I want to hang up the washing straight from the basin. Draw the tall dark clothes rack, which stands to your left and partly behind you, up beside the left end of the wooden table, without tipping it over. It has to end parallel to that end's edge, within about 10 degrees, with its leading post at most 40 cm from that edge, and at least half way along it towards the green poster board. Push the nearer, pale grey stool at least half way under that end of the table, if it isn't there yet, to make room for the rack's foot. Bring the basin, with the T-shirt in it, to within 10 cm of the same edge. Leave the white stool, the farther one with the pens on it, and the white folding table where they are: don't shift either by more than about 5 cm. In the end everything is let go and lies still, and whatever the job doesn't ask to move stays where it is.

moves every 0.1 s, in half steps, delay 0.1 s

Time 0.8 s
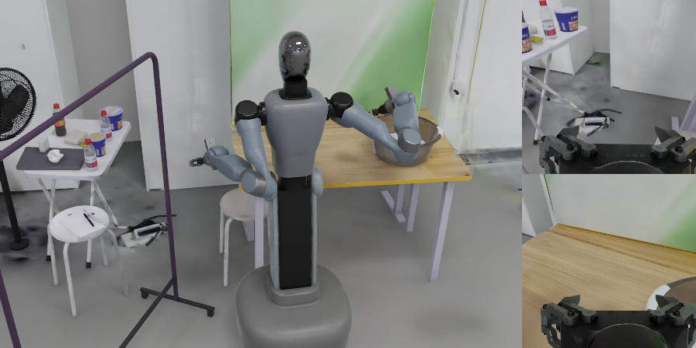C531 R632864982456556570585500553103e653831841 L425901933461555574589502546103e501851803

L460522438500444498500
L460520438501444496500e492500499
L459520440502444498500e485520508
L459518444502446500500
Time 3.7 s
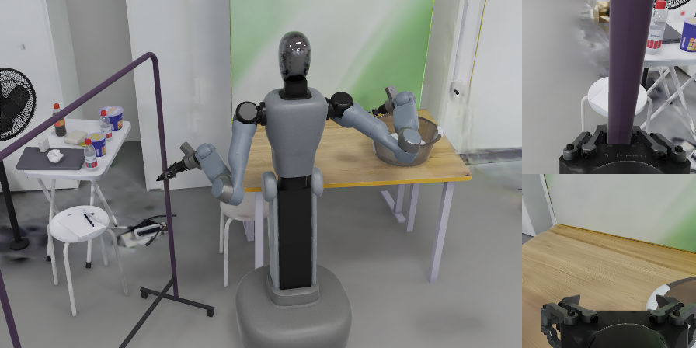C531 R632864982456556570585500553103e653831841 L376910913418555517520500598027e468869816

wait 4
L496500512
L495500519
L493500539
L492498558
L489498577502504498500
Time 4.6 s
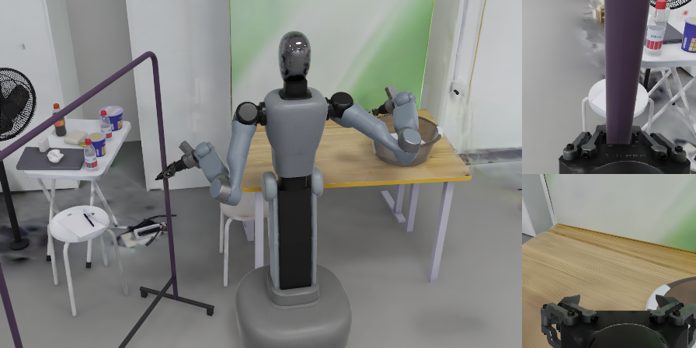C531 R632864982456556570585500553103e653831841 L374910917418555515519501598028e465872820

L490498585
L489496589502504500500
L493498590502506500500
L493498588502506498500
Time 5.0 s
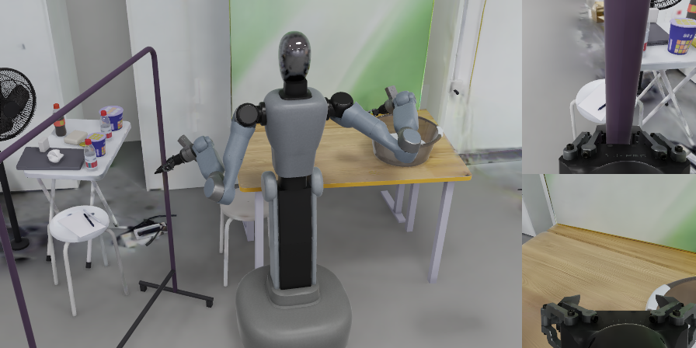C531 R632864982456556570585500553103e653831841 L372910932418555517521501598028e457879833

L494500586
L495500588
L497500591502504500500
L497500589
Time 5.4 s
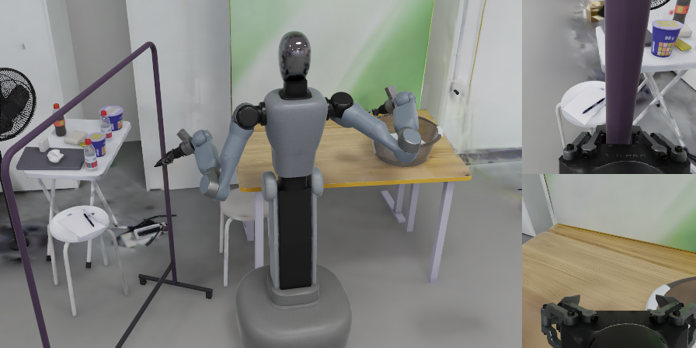C531 R632864982456556570585500553103e653831841 L370910948419556518522501598028e452884848

L496500586502504500500
L494498586
L494498586502506498500
L495498588
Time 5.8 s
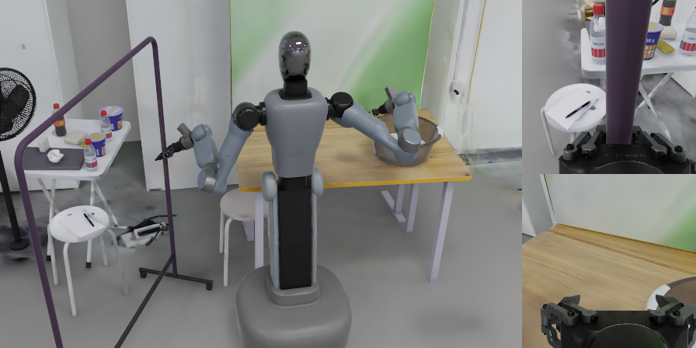C531 R632864982456556570585500553103e653831841 L368910964419556519524500597028e448887863

L495500588e497506581
L495500588e501504581
L500502587500504500500
L500502587
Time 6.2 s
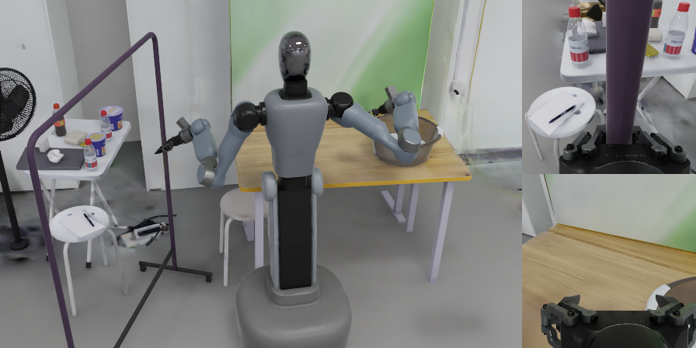C531 R632864982456556570585500553103e653831841 L366909980419555520525500597028e446888878

L499502589502506498500
L499502589
L500502587
L500502587
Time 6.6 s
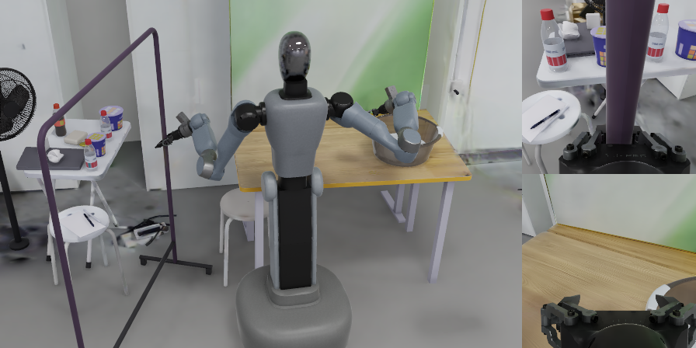C531 R632864982456556570585500553103e653831841 L364909996420555522526500596028e445885893

L500500587500504500500
L500500585
L502502584502504498500
L503502582
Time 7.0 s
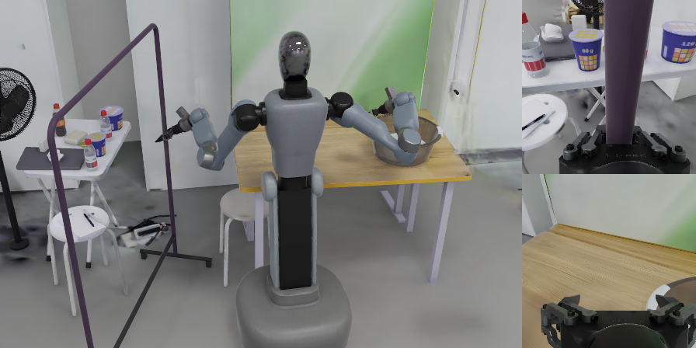C531 R632864982456556570585500553103e653831841 L362909999420555522527501596028e444881907

L501502579500506498500
L502502573
L503500565
L506502548
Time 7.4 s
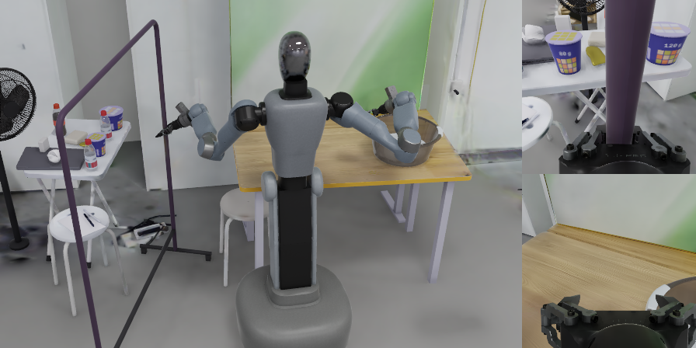C531 R632864982456556570585500553103e653831841 L361909999421556524529501596028e444875919

L508500536
L509500522
L510500516
L510500512
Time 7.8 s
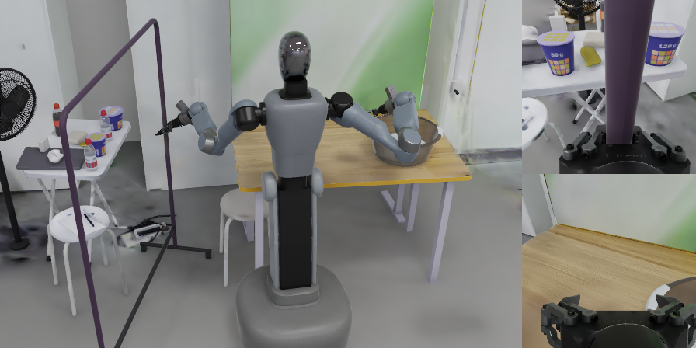C531 R632864982456556570585500553103e653831841 L360910999421556523529501596028e445872924

L510500512
L510498512
L510498512
L510500512
L510500512
L527498507502504500540
L545498499502504500540
L574504484500502500540
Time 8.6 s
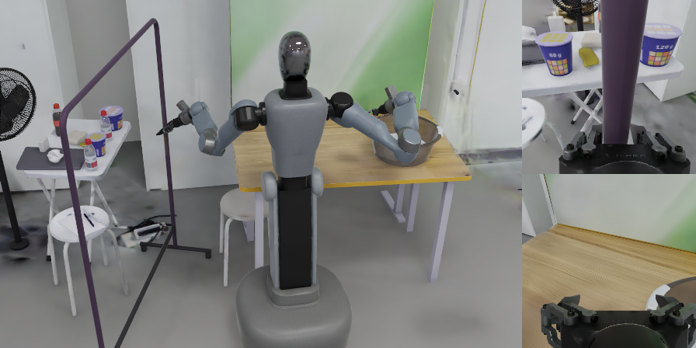C531 R632864982456556570585500553103e653831841 L363909999421556525530500595048e446873923

L594504473500500500540
L615504456502500498534
L620502439502500498521
L583508404502496500507
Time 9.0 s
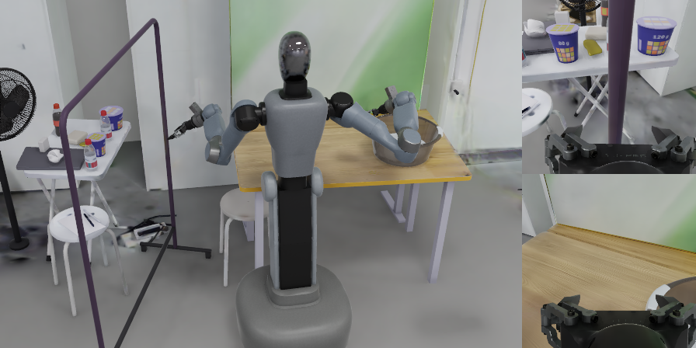C531 R632864982456556570585500553103e653831841 L381910999420556524529501596098e453882914

L546510380502494500500
L505512361502490500500e535544390
L489510362502490500500e534534392
L483514359502488500500
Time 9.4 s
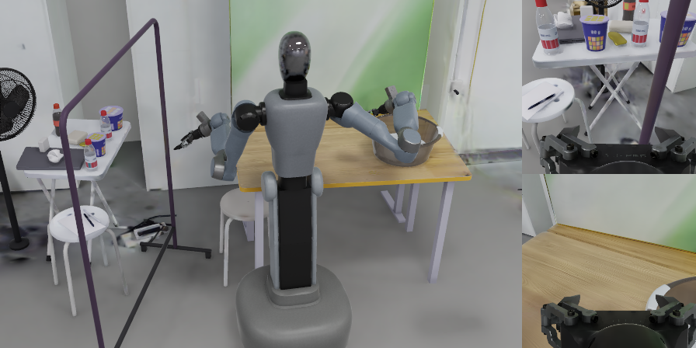C531 R632864982456556570585500553103e653831841 L388912996419556520524500597102e459891894

L481514359500488500500
L477514358500488500500
L479512359500488500500e536504393
L481514359500488500500e544498392
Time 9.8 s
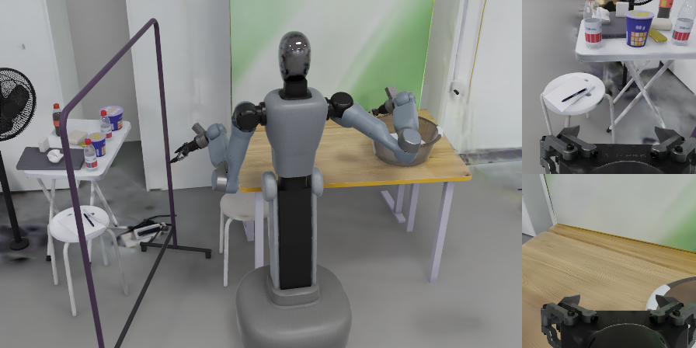C531 R632864982456556570585500553103e653831841 L384916968418556513515500599102e463893872

L483516357500488500500
L479514357500488500500
L481516357500488500500
L481516357500488500500
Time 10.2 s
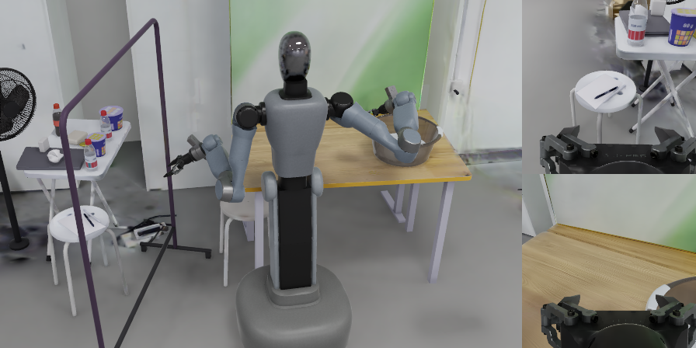C531 R632864982456556570585500553103e653831841 L379919940417556506507500600102e469891850

L481518357500488500500
L479516357500488500500
L482516355498488500500
L480516353498488500500
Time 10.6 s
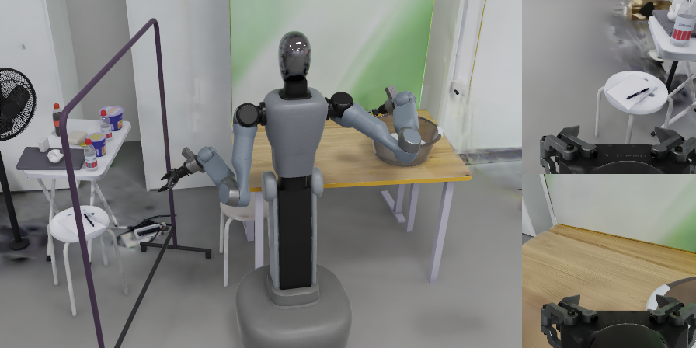C531 R632864982456556570585500553103e653831841 L375922911417556500499499600102e476882830

L480516355500488500500e513426409
L480516353498488500500e505418412
L478514354496488501500
L478516352498488502500
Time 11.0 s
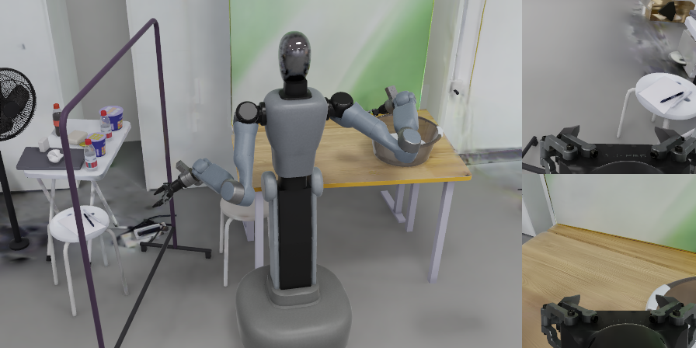C531 R632864982456556570585500553103e653831841 L370925883417556493491499600102e480868813

L481520349498488500500e514422441
L481518347496486499500e501418443
L476514350496488499500
L478516350498488500500
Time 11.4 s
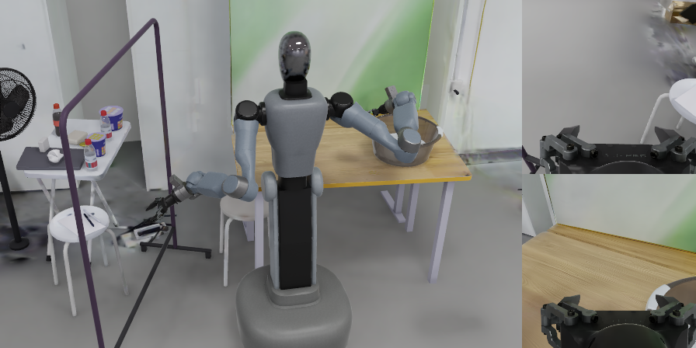C531 R632864982456556570585500553103e653831841 L366929855418556487483499599102e483854803

L480518342496486499500
L481520345496486499500e492442472
L481516347498486500500e482442473
L479516346496488499500
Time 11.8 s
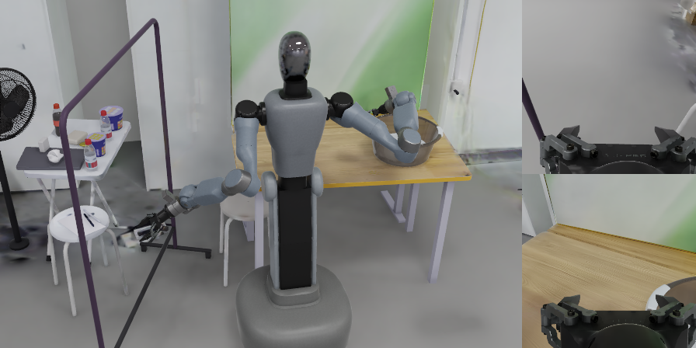C531 R632864982456556570585500553103e653831841 L361933827420556480475498597102e485845798

L479516344496486501500
L481516345496486501500
L484516343496486499500e481476493
L484516343496486497500e473478493
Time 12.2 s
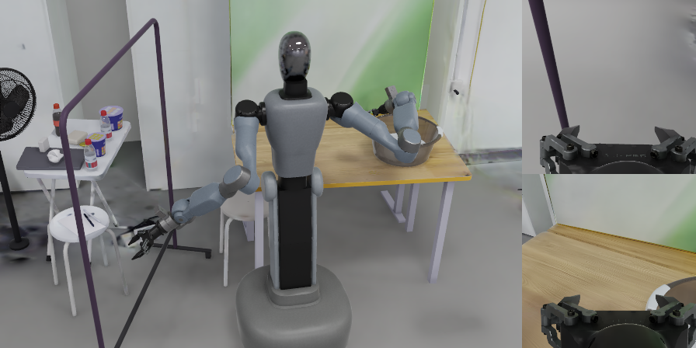C531 R632864982456556570585500553103e653831841 L357936799421556473467498594102e484841796

L481512347496488499500
L488514364498488500500
L489512383498488500500
L491508421498492500500
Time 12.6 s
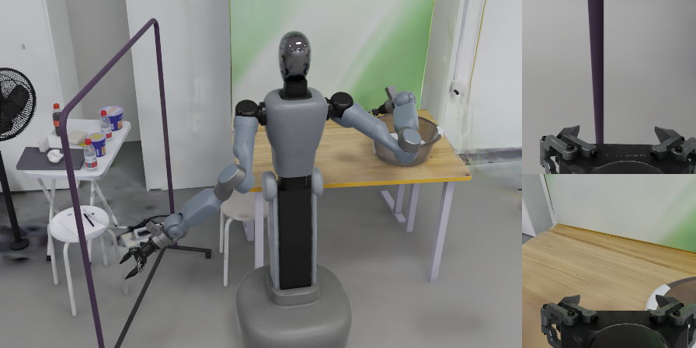C531 R632864982456556570585500553103e653831841 L353939772424556467460499592102e479839795

L495504446
L500504474e486494498
L502500488e490492498
L503498496
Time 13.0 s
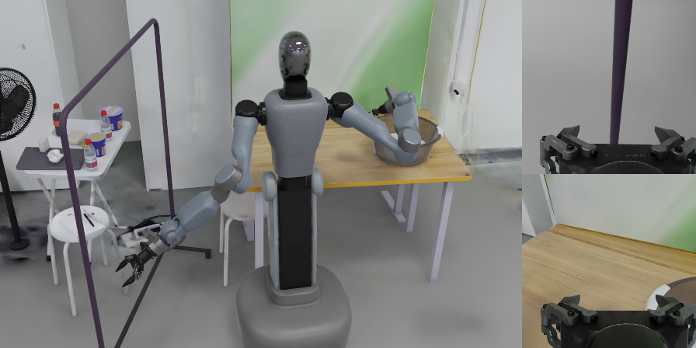C531 R632864982456556570585500553103e653831841 L352940764425556465457499590102e476840796

L501498496
hold
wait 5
L487502494500500500469
L473504489500500500469
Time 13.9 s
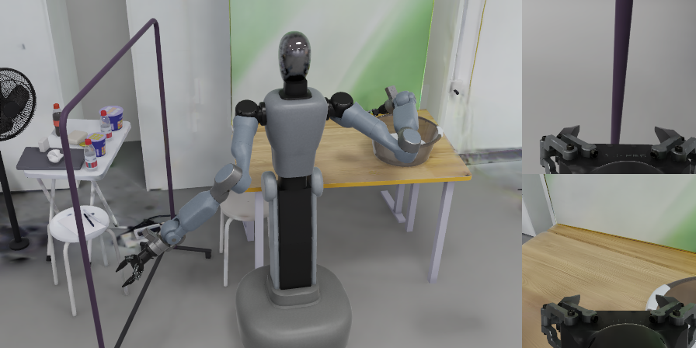C531 R632864982456556570585500553103e653831841 L351940763425556465458500591099e475840796

L450506482500498500478
L435508475500498500494
L418510466
L414512457
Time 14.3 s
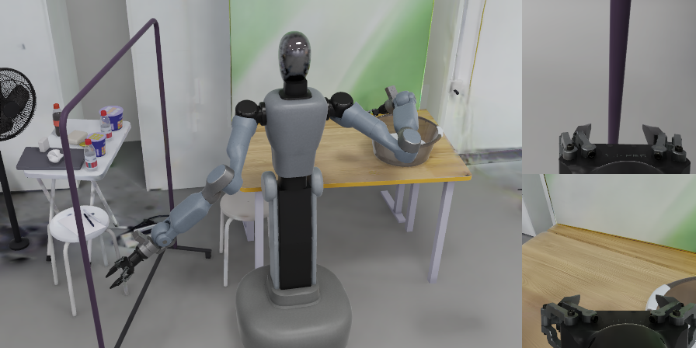C531 R632864982456556570585500553103e653831841 L340941760425556465458500591072e465843800

L422510457500498500460
L438510457498496500460
L464510463498496500460
L478508476498498500478
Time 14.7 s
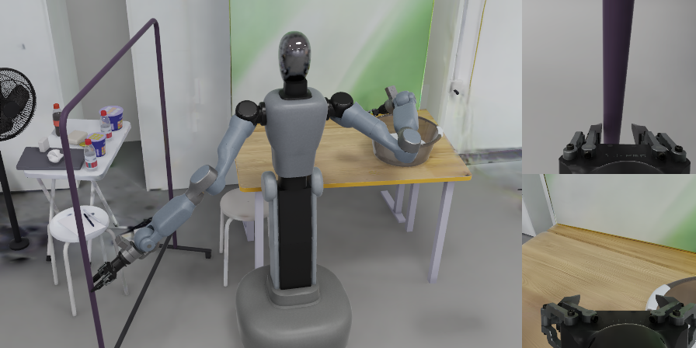C531 R632864982456556570585500553103e653831841 L325943754424555465458500591037e449849808

L489506490500498500489
L496504497500498498495
L502504500500500498495
L502504500500500500495
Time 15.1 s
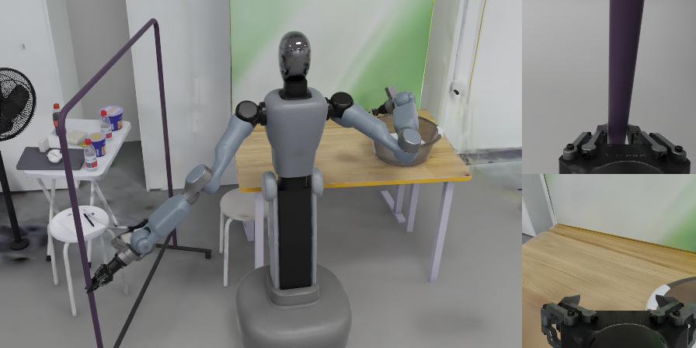C531 R632864982456556570585500553103e653831841 L322943752425555464457500590026e444851812

L502504500500500500505
L502504500
L502504500
L502504500
L512504500
L520504499500498498500
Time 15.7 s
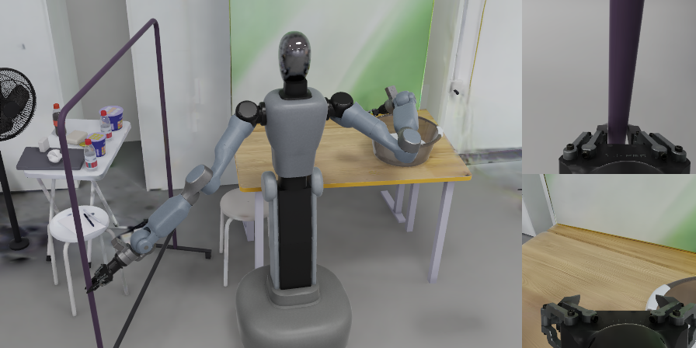C531 R632864982456556570585500553103e653831841 L322943752425555464457500590026e445851812

L539504496502496498500
L551504496502494500500
L570504493500494500500
L582504495500492498500
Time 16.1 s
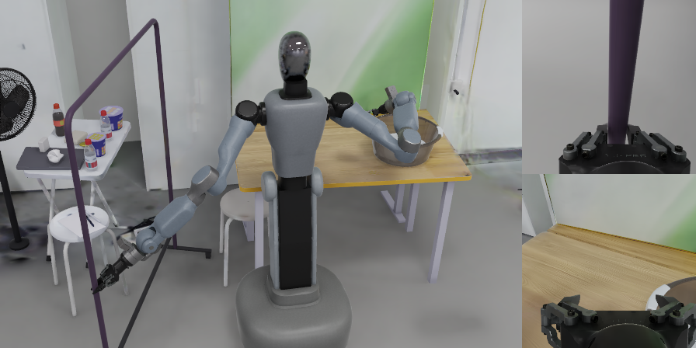C531 R632864982456556570585500553103e653831841 L330943750426555462454500589026e453849806

L590504497502492498500
L591504499502492498500
L593504499502492500500
L593504501502492500500e582490481
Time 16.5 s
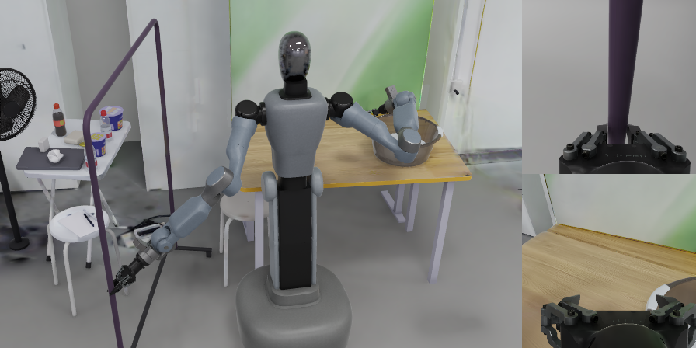C531 R632864982456556570585500553103e653831841 L348943748429555457448500586026e468845800

L593504503502492498500
L592504505502490498500
L592504507500490500500
L594504510500492500500
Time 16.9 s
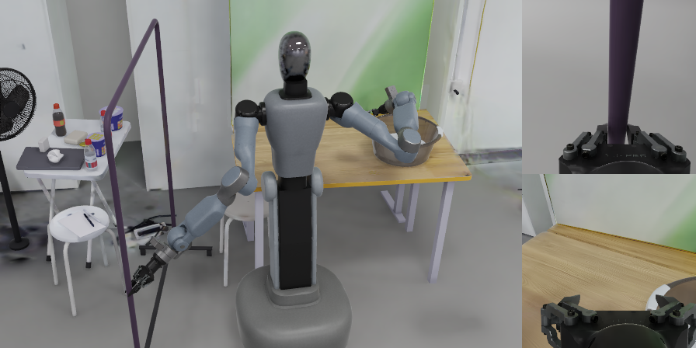C531 R632864982456556570585500553103e653831841 L367943747432555451442500581026e483842796

L587504511502494498500e548464490
L584504510502494498500e537458488
L571504510500494498500
L560504508502494498500
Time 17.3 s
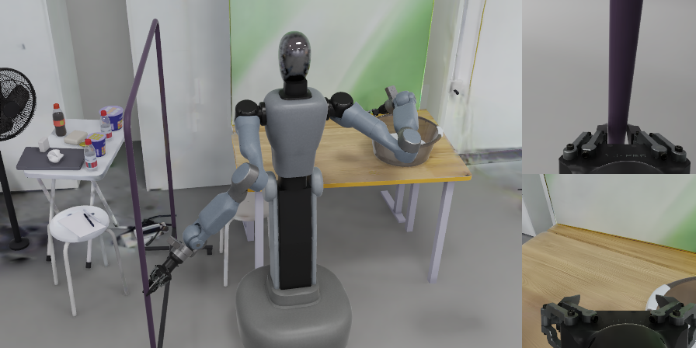C531 R632864982456556570585500553103e653831841 L384943747435555448437500578026e493836795

L541504507e501470492
L530504505e486466489
L515504505
L507504505
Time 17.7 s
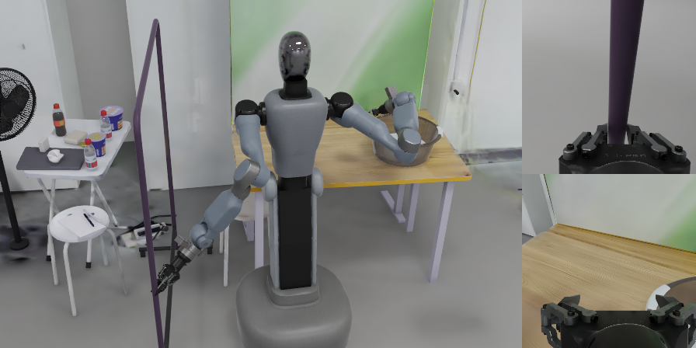C531 R632864982456556570585500553103e653831841 L391943747436556447436500577026e494831793

L503504505
L503504505
L503504505
L503504505
L501504504
L501504504
R513508496500498500475 L503502505500498500540
R524516492500496500475 L503502505500498500540
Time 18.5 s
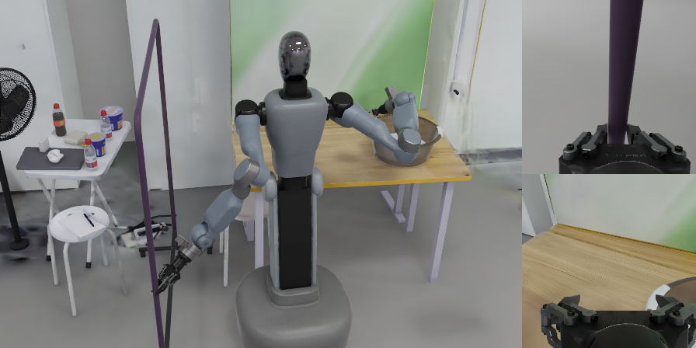C531 R633864982456556570585500553100e653830841 L392943748437556447436500576030e494830793

R550534482498496500481e507458493 L511498510500500502540e481476493
R565544476498494500495e509454495 L524496514498500502540e479466490
R586558468496492499500 L546498540498502498537
R597564468498490500500 L563498557500500500524
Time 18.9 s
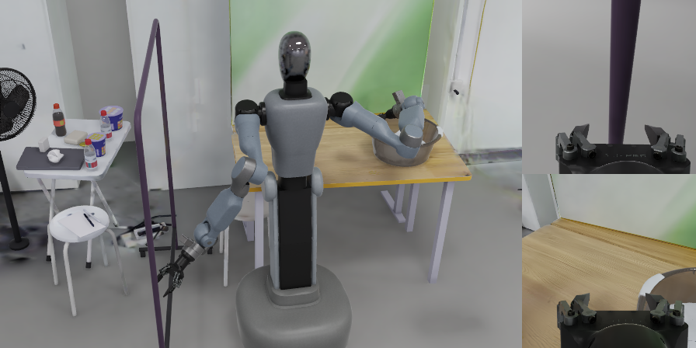C531 R642870978452556567581500558078e654825841 L396944751437556446435500576085e493827792

R592558471498494500500 L569498587500500500510
R577550474498496500500 L563500608e505480497
R551532484500496500500 L528500612e483490495
R536522490 L502500600
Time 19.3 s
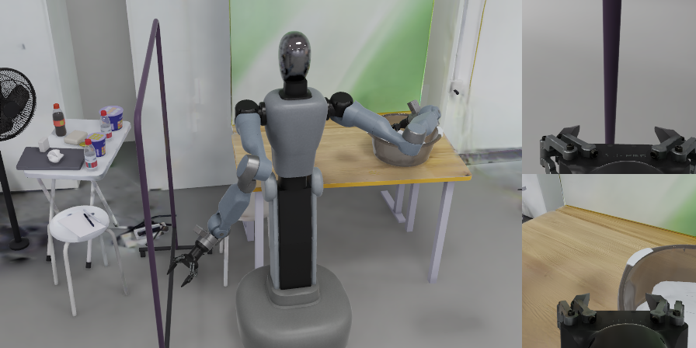C531 R657880972448557564578500563078e657824844 L409944767437556445435501576102e496824792

R517510497 L488496571
R506504499 L491498551
Re506490503 L494496521
Re506490503 L494498509
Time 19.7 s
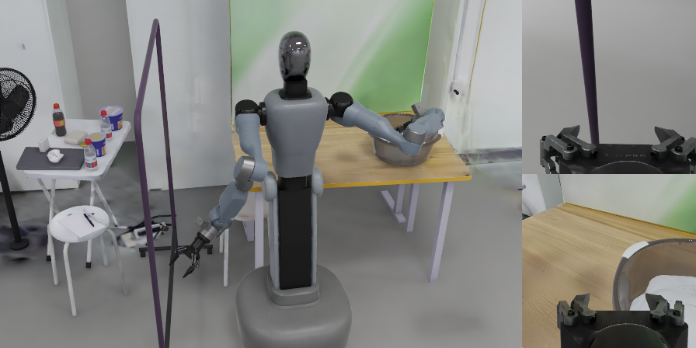C531 R660882971448556564578500563078e658824845 L409944780437556446435500576102e493825792

L496498499
L496496499
L496496499
L496496499
L496498499
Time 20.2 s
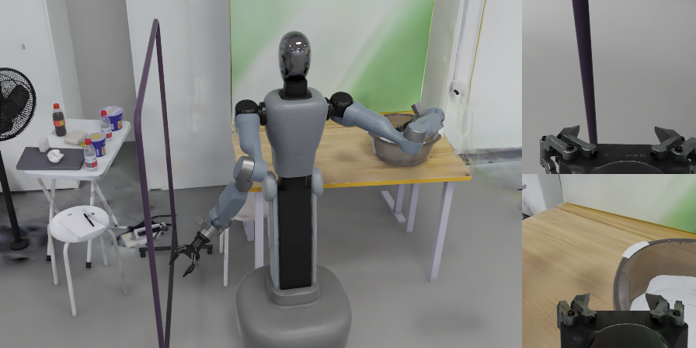C531 R660882971448557564578500563078e658823845 L408944781437556446435500576102e493825792

hold
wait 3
R497510506500498500482
R492520511500498500482
R485536518500500500487
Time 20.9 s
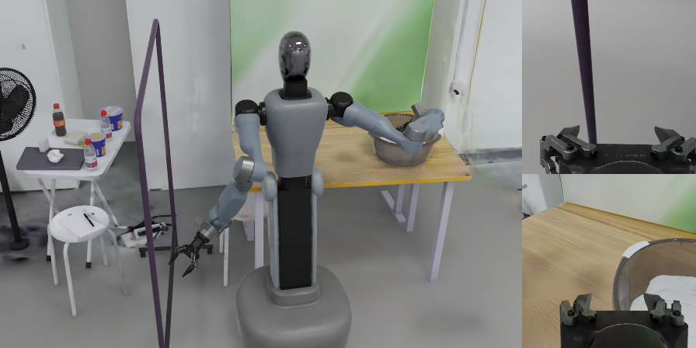C531 R660884972448557564577500564068e658823846 L408943781437556446435500576102e492825792

R482546523
R475554530
R472558534
R475554528
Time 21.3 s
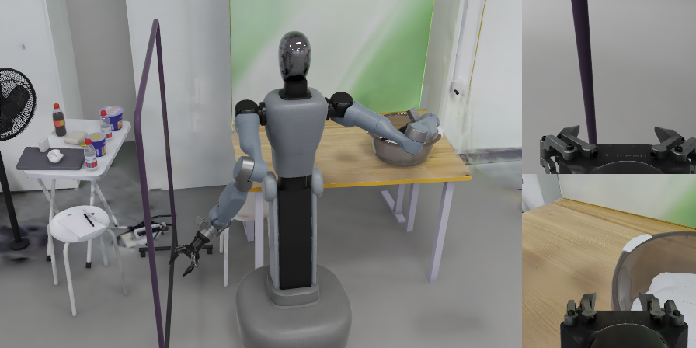C531 R656893977448557564577499563061e660825849 L408943781437556446435500576102e492825792

R480546523
R487530518500500500479
R490520512500500500479
R497510506500500500460
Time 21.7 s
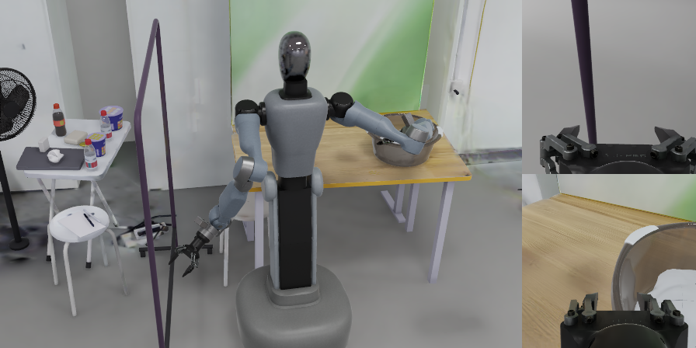C531 R653901982448557564577500563049e662828853 L408943781437556446435500576102e492825792

R500504502500498500460
R500500500500500500468
R496500499500500500481
R496500499500500500481
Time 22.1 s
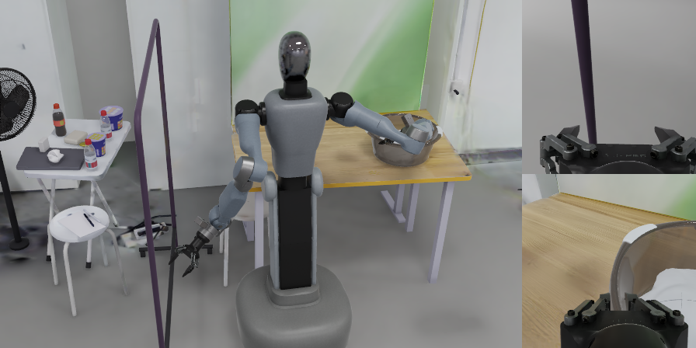C531 R653902982448557564577500563020e662828854 L408943781437556446435500576102e492825792

R498500500500498500481
hold
hold
hold
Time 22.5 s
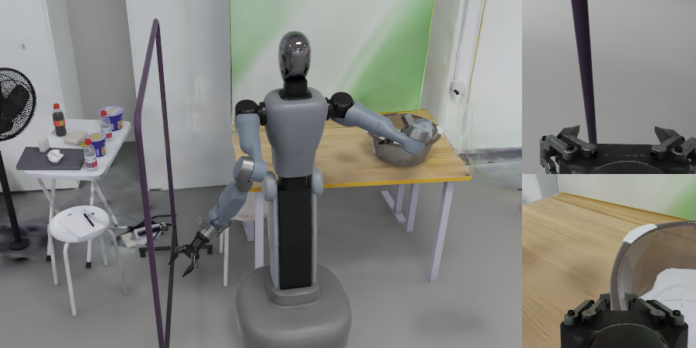C531 R653902982448557564577500564020e662828854 L408943781437556446435500576102e492825792

hold
R488498500
R477496502
R457492505
R444490505
R420490507
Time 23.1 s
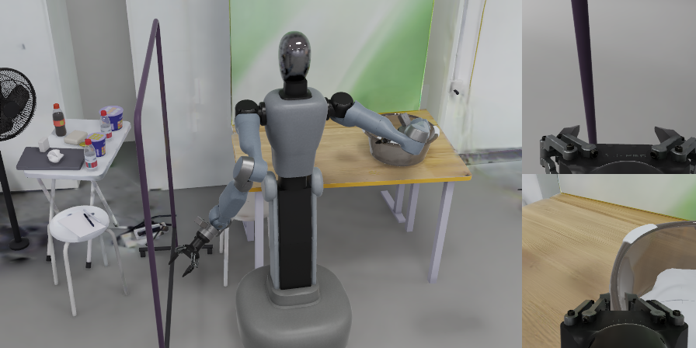C531 R647902983448557564577500563020e662829853 L408943781437556446435500576102e492825792

R405492510
R389492512
R382494513
R380494512
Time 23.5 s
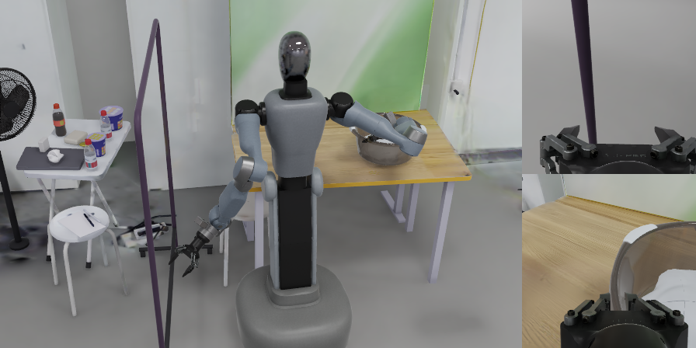C531 R629901985449557564578500563020e660830852 L408943781437556446435500576102e492825792

R381492510
R379492510
R376492512
R378492512
